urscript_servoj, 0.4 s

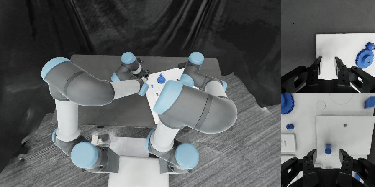R joints -205 -82 123 -132 -90 -41, 470 -317 77, 1 0 -100, 27 -96 0, 48. L joints -216 -63 112 -154 -103 -53, 536 -44 40, 6 -33 -94, 26 -90 34, 27. Camera -92 -42 1046, 46 2 -89, 1 -100 -2
servoj([-3.5720, -1.4265, 2.1546, -2.3056, -1.5651, -0.7076]) # right
rq_move(112) # right
servoj([-3.7675, -1.1025, 1.9580, -2.6860, -1.8052, -0.9336]) # left
rq_move(175) # left

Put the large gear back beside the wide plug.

servoj([-3.5710, -1.4309, 2.1459, -2.2923, -1.5664, -0.7066]) # right
rq_move(110) # right
rq_move(174) # left
